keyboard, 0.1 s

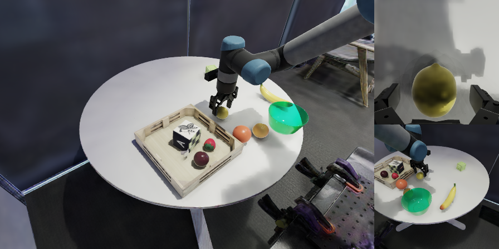R 157 562 667, 0 100 -1, 78 0 62, 78. Camera 606, 1 70 71, 100 -1 0

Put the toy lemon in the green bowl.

> r1
